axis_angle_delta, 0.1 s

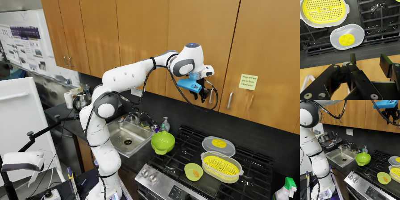R 554 -153 728, 37 4 -93, -8 100 1, 45. Camera -210 -722 1145, 52 74 -42, 82 -58 0

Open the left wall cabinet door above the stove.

position: 2.4 -2.4 2.7; rotation: -0.14 -0.38 0.91 1.6; gripper: 4.4
